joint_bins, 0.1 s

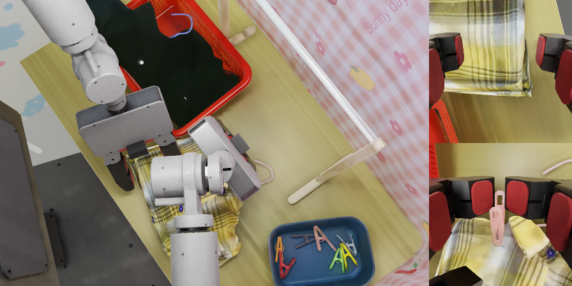R joints -16 108 5 -59 -115 -74 -124, 461 59 53, 18 25 -95, 35 -92 -17, 3. L joints 157 -107 -115 -100 147 4 97, 250 51 55, 1 -35 -94, -100 0 -1, 106. Camera 353 -145 1187, 6 19 -98, 96 -29 0

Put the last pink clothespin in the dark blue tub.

129 127 129 126 129 127 129 0 128 128 128 128 128 128 128 255
